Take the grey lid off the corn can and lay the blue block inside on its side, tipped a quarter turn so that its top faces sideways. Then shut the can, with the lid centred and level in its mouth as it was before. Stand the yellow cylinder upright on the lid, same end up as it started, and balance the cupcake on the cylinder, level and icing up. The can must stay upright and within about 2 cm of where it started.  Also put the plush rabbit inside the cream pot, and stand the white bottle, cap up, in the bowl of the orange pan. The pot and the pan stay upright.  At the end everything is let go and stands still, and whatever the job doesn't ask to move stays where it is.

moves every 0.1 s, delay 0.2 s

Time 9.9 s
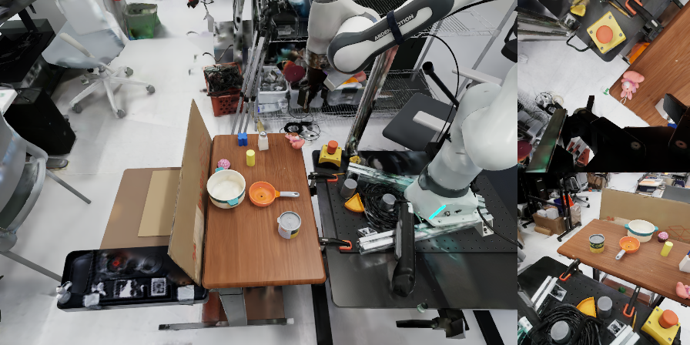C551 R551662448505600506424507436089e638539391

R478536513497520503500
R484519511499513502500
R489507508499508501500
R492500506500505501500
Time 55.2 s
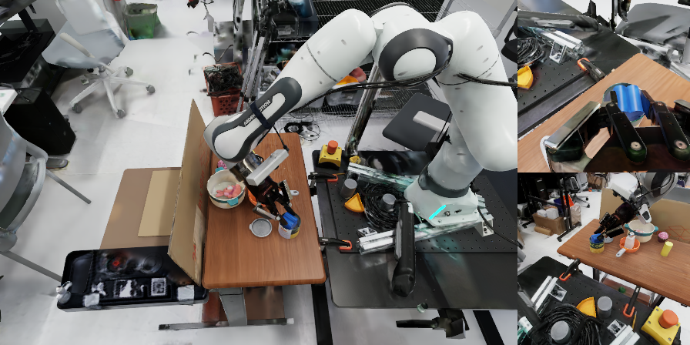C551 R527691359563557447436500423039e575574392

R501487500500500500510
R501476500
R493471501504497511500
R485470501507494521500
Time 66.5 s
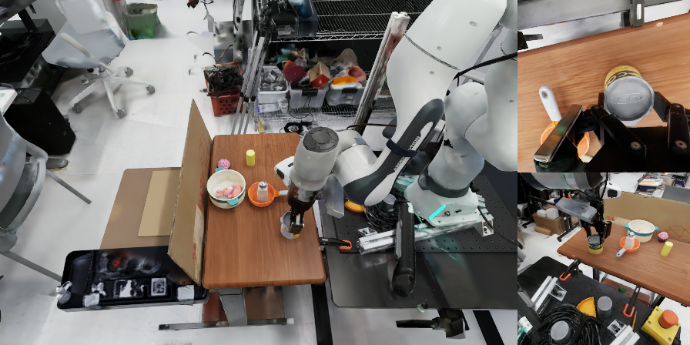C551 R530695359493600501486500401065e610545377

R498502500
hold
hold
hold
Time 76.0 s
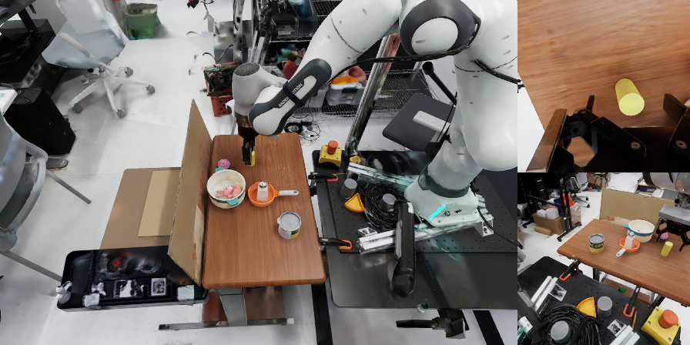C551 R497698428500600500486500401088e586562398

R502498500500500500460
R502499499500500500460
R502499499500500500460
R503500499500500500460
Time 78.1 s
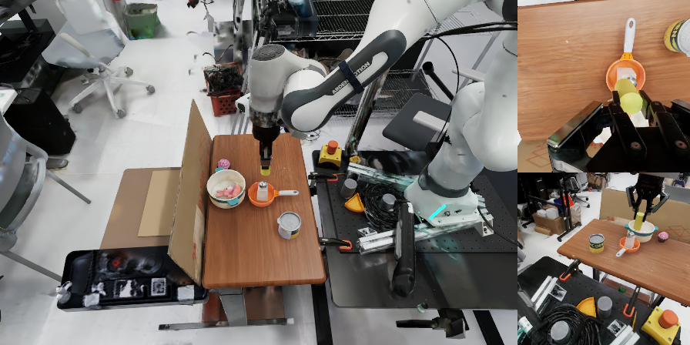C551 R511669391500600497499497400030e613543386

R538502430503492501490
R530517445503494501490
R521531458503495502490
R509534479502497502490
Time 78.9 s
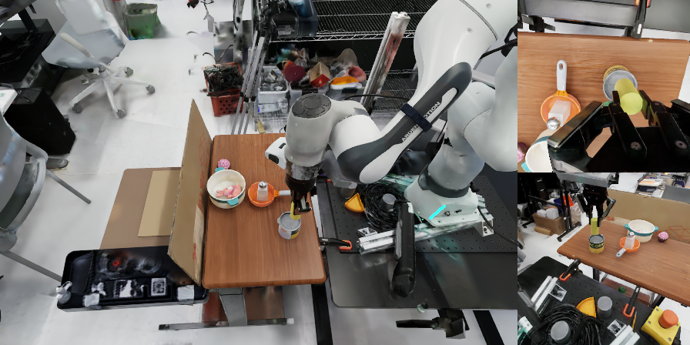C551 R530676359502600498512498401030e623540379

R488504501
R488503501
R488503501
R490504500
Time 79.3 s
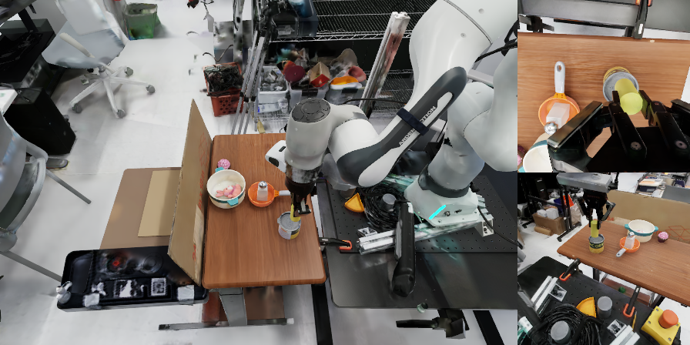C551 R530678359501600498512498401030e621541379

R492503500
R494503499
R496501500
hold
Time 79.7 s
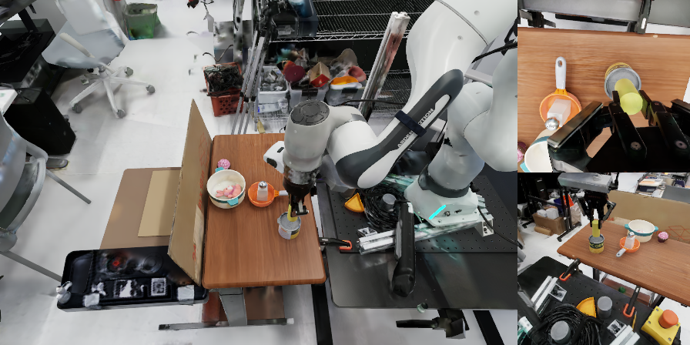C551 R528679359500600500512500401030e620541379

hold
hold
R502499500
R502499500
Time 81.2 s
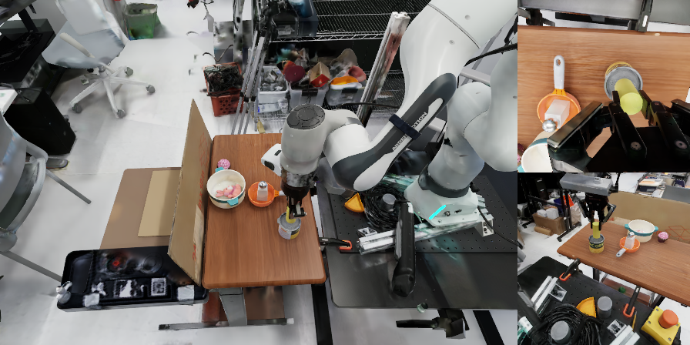C551 R528682359501600500512500401030e617542379

R498507499
R498504499
R497503500
R498503500
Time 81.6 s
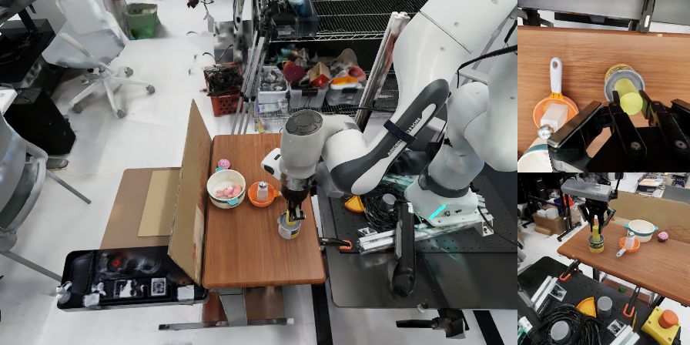C551 R528685359502600500512500401030e614543379

R498503500
R499503500
R499502500
hold
hold
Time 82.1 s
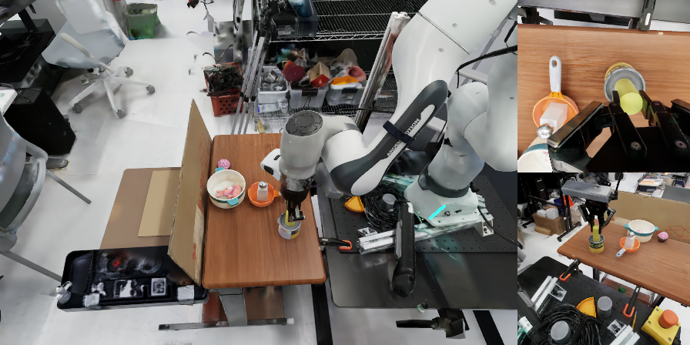C551 R527685359501600500512500401030e614543379

R500501500500500500540
R500501500500500500540
R500490500500500500540
R500479500500500500540
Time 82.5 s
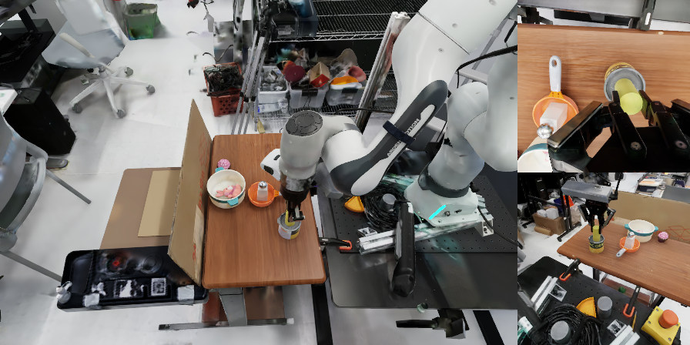C551 R527685359501600500512500401035e614543379

R492471509500495500540
R485465519500490499531
R474473535500482499522
R465485547500477499513
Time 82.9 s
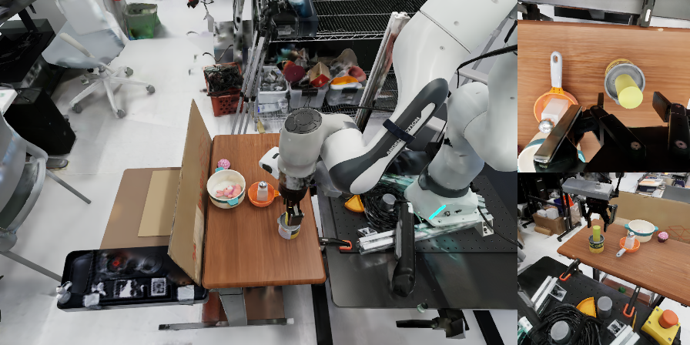C551 R525683360500600500513500401071e614543379

R456498558500472498500
R448508564500468497500
R442514565500465497500
R438517565499464497500
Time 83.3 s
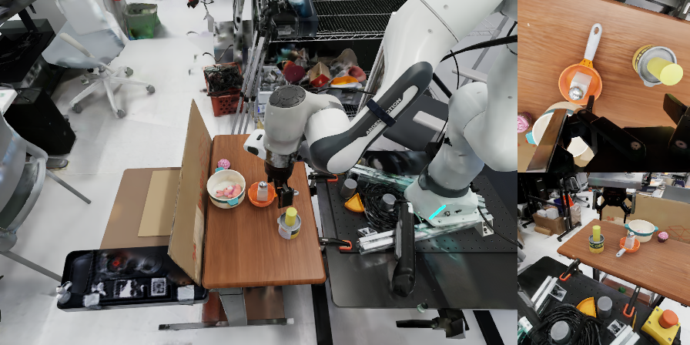C551 R515678373498600501534501406088e612544382

R436518564499463497500
R435517563499463497500
R435515561499464497500
R436513559499465498500
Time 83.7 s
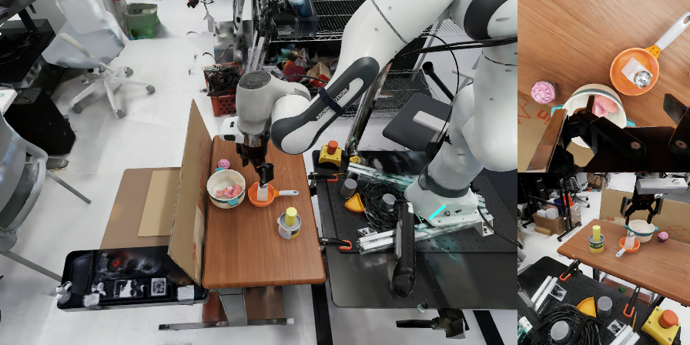C551 R498683395498600501563502423088e598551388

R442513551498469498500
R447513543498472498500
R460514528497479498500
R470515515497485498500
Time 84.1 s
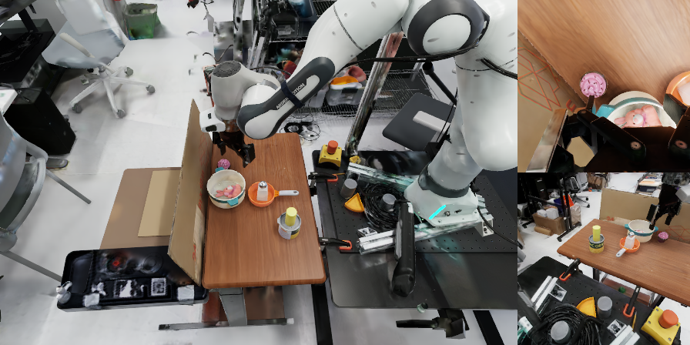C551 R483688414499600503584502446088e586562396

R481508504497490499500
R488501498497493499500
R493494496497495499500
R495490496497496499500
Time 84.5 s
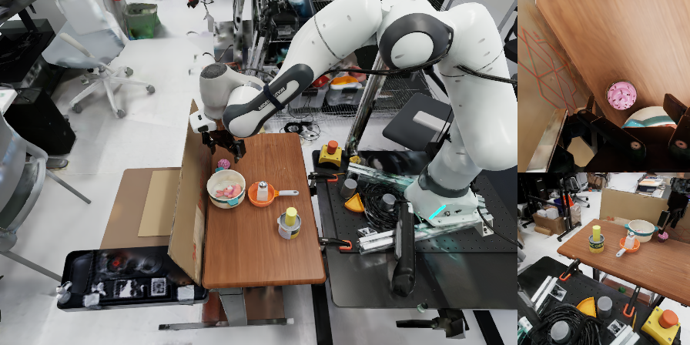C551 R475694421500600503590501457088e579571400

R497489496497497499500
R498490496497497499500
R499492497497498499500
R500495498
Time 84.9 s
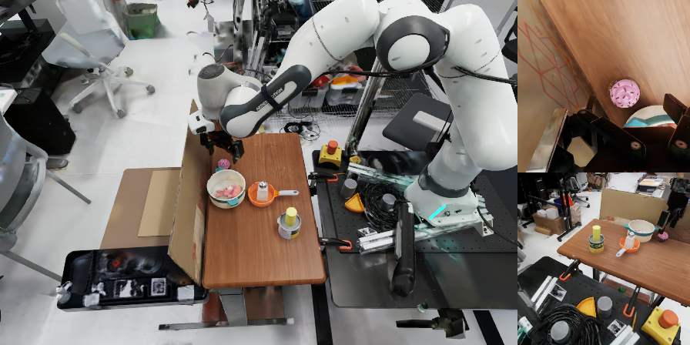C551 R474694420500600502591501459088e578572400

R500498499
R500500498
R500500497
R500501497
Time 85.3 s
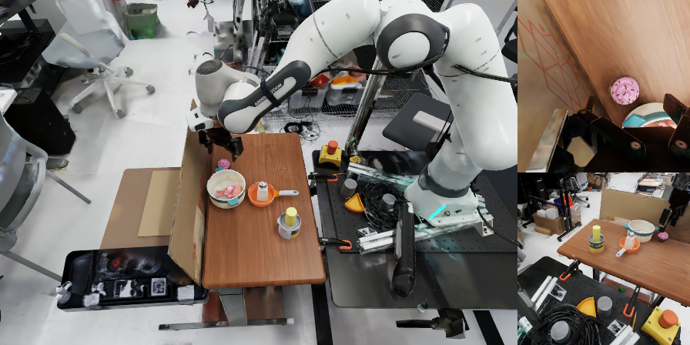C551 R473692420501600500592500461088e578572402

R500501498
hold
hold
hold
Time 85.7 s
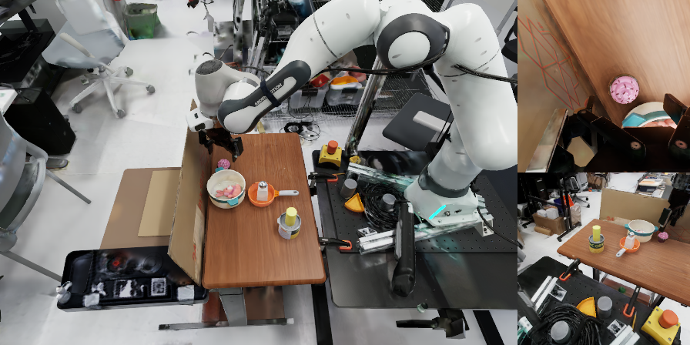C551 R473692420501600500592499461088e578572402

hold
hold
hold
hold
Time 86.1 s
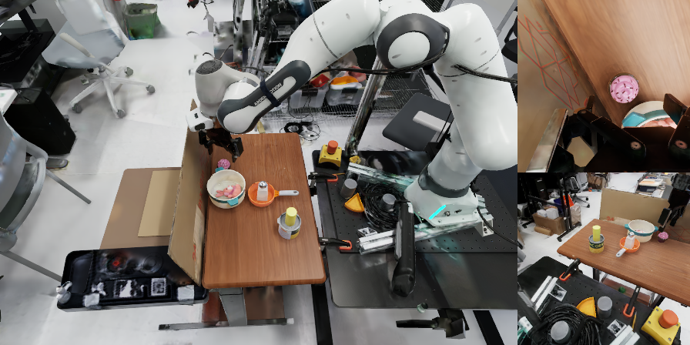C551 R473692420501600499592499461088e578573402

hold
R500508501501500501484
R500516501501500501484
R500525501501500501487
R499532501
R498530502
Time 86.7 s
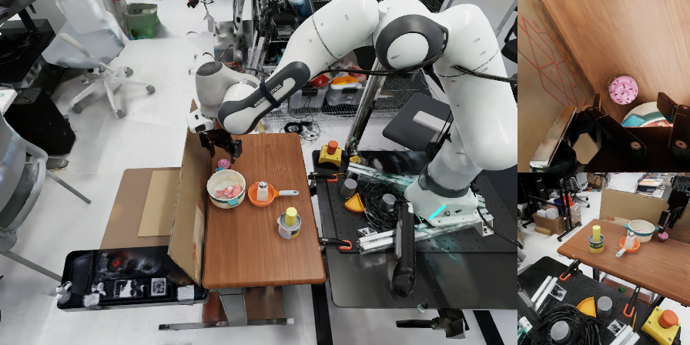C551 R474694419501600499592498461074e578573402

R498526502
R497515503
R496506503
R495500503
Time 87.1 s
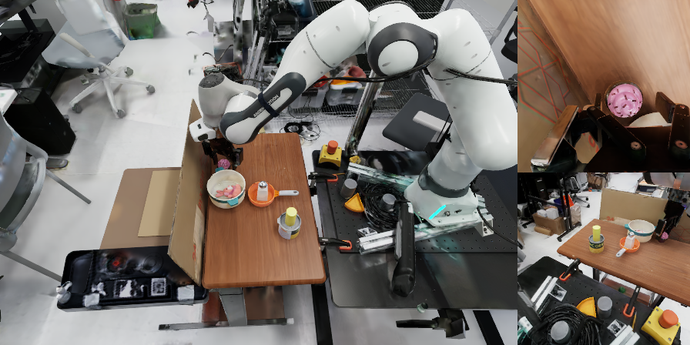C551 R475703419502600498592498460072e575577402

R495498503
R496499503
R498499502
hold
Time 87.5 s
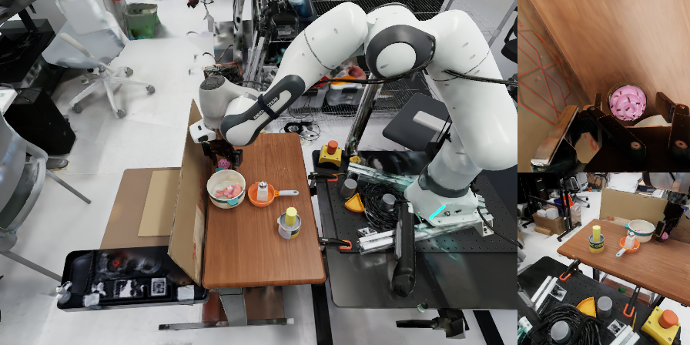C551 R474704419500600499592499460072e575578402

hold
hold
hold
hold
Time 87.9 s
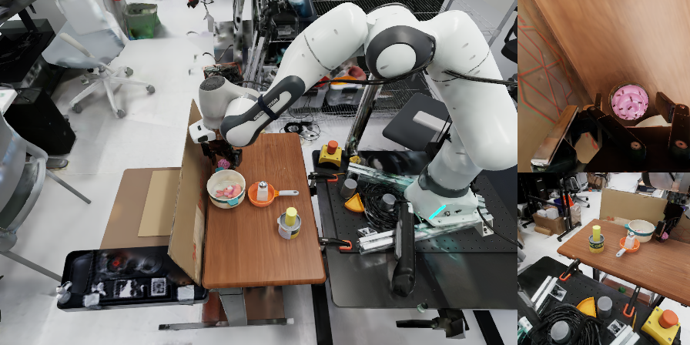C551 R473704419500600500592500461072e575578402

hold
hold
hold
R501500500500500500460
R501500500500500500460
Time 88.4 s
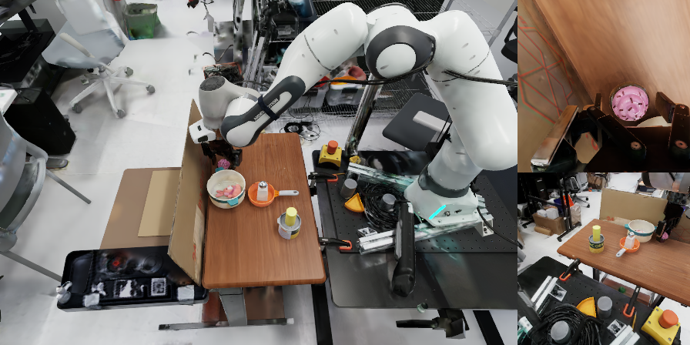C551 R473704420500600500592500461072e575578402

R501500500500500500460
R501500499500500500460
R501500499500500500460
R501500499500500500460
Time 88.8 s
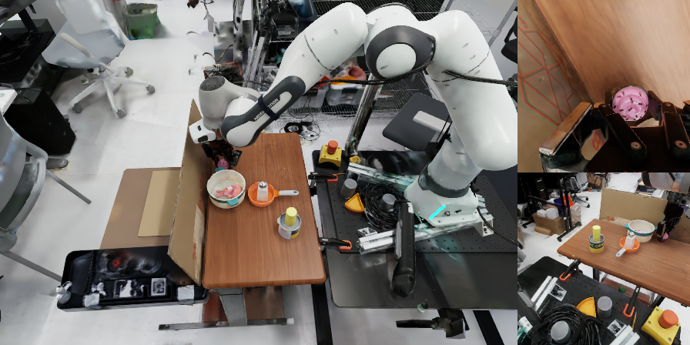C551 R473704420500600500592500461051e575578402

R501488499499500500460
R501476499
R504450496499501500490
R508428493499502499490
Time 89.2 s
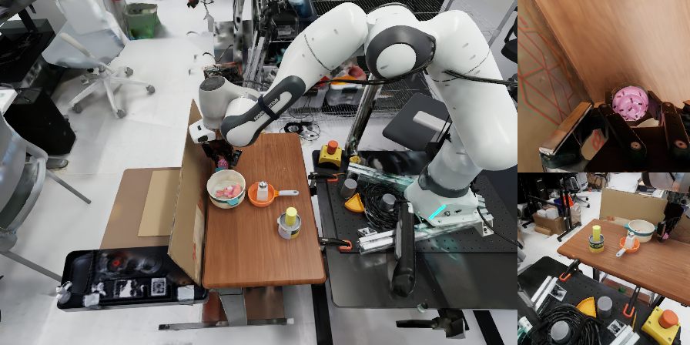C551 R473703420500600500592500461050e575577402

R521415480499506498490
R533410468498510498490
R553431449498516498490
R567453435497521498490
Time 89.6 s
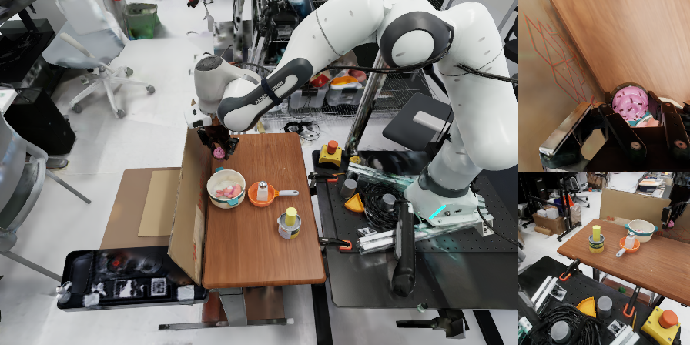C551 R472685419498600502591502458050e581569400

R579478425497524497490
R583493422497526498490
R582500423497527499490
R581501425497527500490
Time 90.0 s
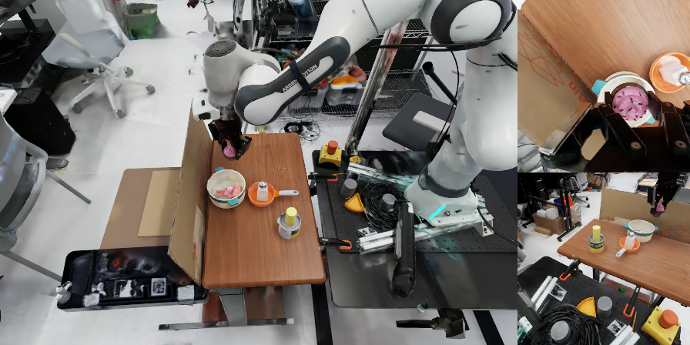C551 R486671402500600503580502440050e594555392

R580500427497528501490
R579498429497528502490
R572497436498526502490
R566496443498523501490
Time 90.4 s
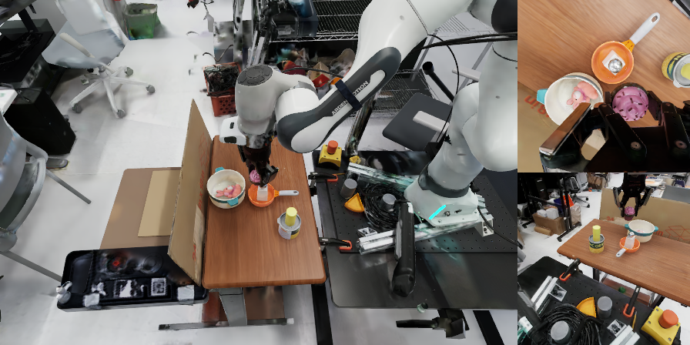C551 R506672379501600502561501421050e608546384

R551495458498518501490
R538496470498514501490
R524496484498509501490
R514497492497506500490
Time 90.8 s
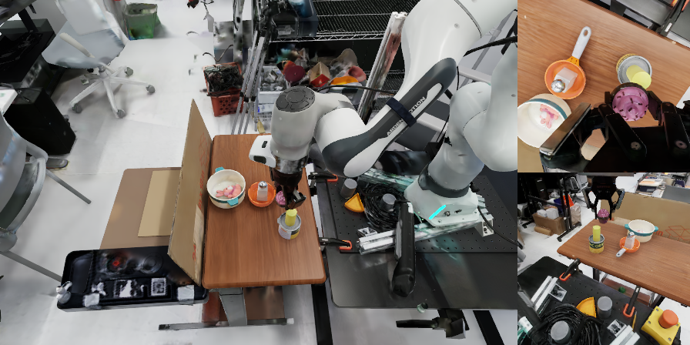C551 R523672362501600502543502410050e619541380

R508498496497503500490
R505498496497502500490
R504499496
R504499496
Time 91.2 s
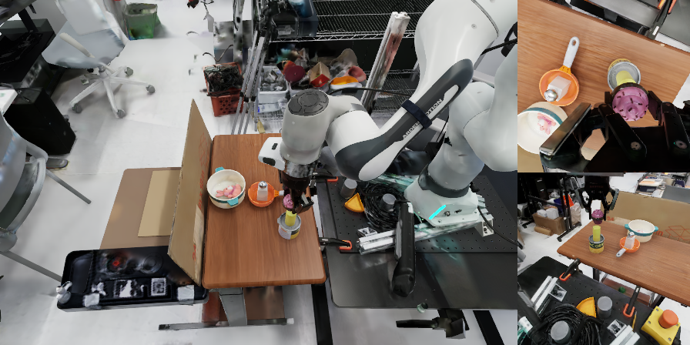C551 R527672360500600502539502408050e623540379

R504498497
R503498498
R502498499
hold
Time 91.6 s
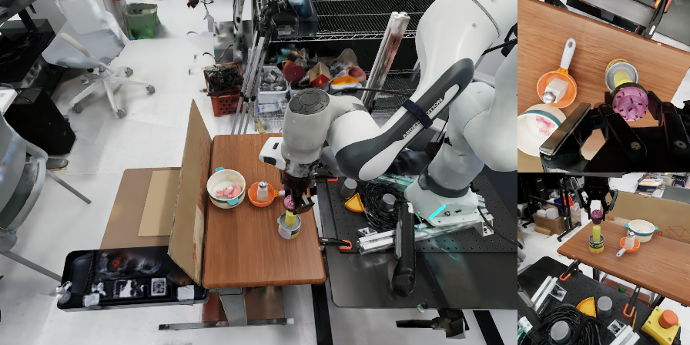C551 R527672359500600500537500407050e624540379

hold
hold
hold
hold
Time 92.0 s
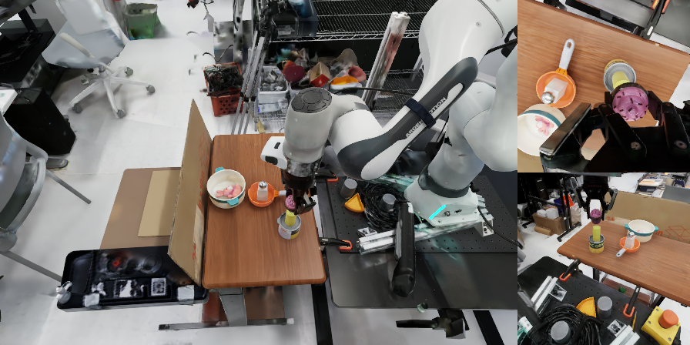C551 R528671359500600500537500407050e625540379

hold
hold
hold
hold
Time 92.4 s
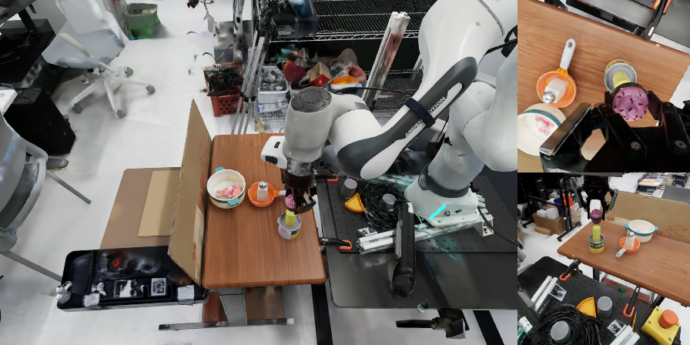C551 R528671359500600500538500407050e625540379

R499508500
R499514500
R499517500
R499518500
R498514500
R497509500
R497506501
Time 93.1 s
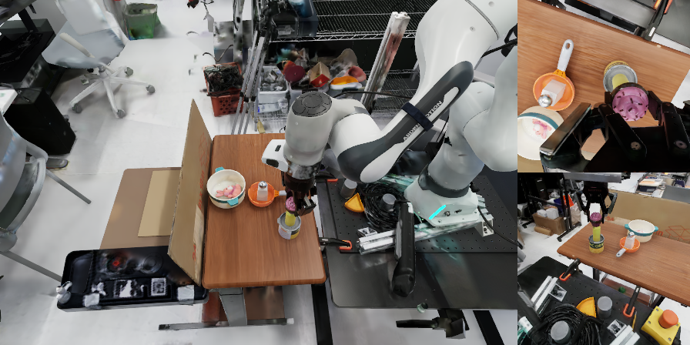C551 R529674359500600499538499407050e623540379

R497504501
R497503501
R497504501
R497503501
R497503501
R497502501
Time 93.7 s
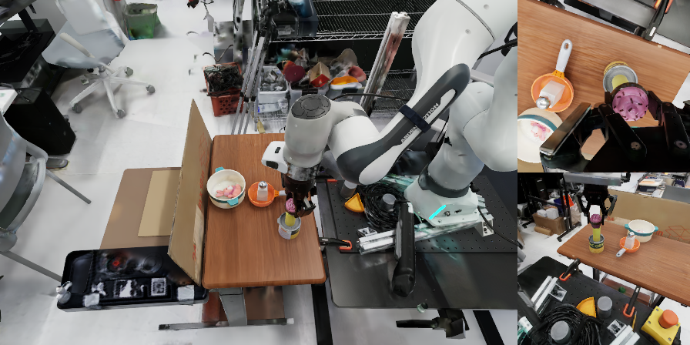C551 R528676359500600499538499407050e622540379

R497500501
R497500501
R498500501
hold
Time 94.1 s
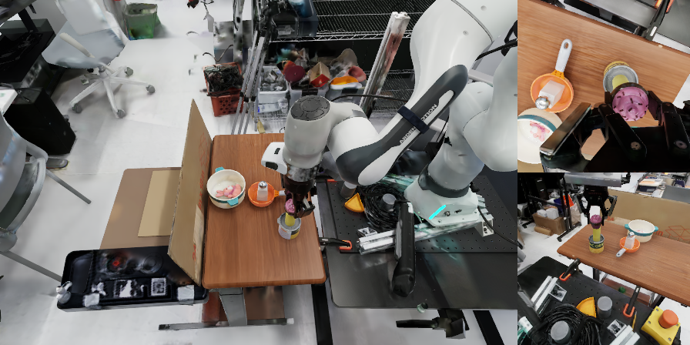C551 R528676359500600499538499407050e621541379

hold
hold
R500500500500501500538
R501500500500501500538
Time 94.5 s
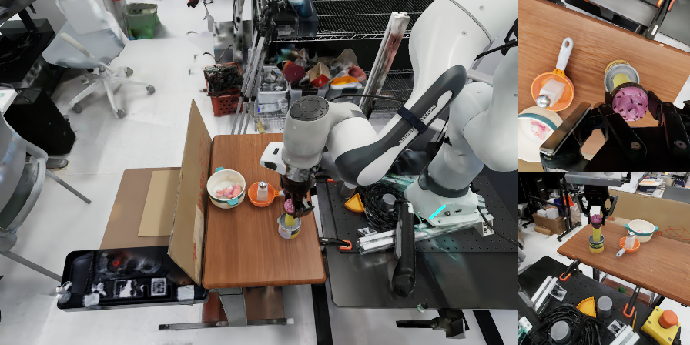C551 R528676359500600500538500408050e621541379

R501500500500500500538
R501499500500500500530
R500486500500500500521
R500474500500500500512
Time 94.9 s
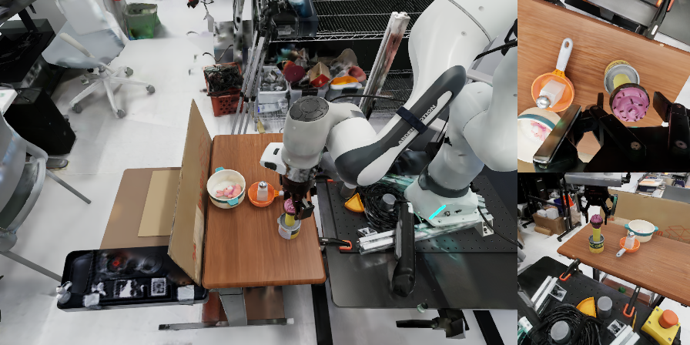C551 R528676359500600500537500407072e621541379

R504458502
R510445503
R516446504
R520451504
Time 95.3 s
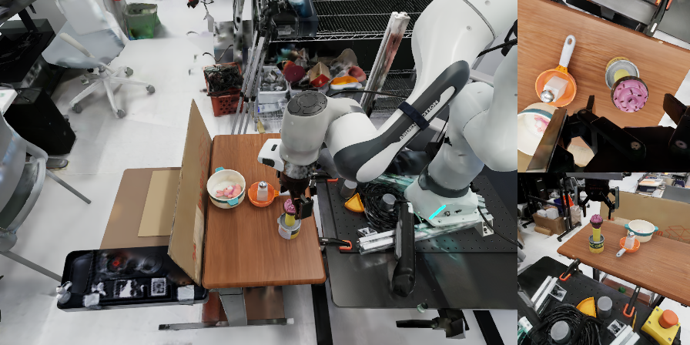C551 R526671359500600500537500407088e623540379

R519468501
R517482499
R515493498497499498500
R514498497497498498500
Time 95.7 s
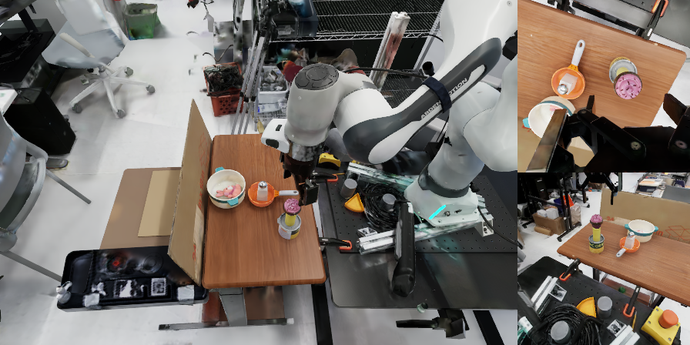C551 R528659361499600502536503407088e633538379

R512499497497498498500
R511498496497498499500
R510497497497499499500
R508496498
